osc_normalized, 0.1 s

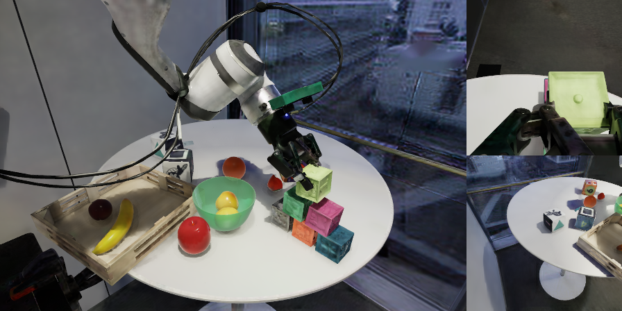R 655 -244 158, 1 -76 -65, -100 -1 -1, 45. Camera 185 -485 494, 61 63 -48, 72 -69 0

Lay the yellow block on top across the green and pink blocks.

[0.001, 0.000, -0.005, 0.000, 0.000, 0.000, 0.87]
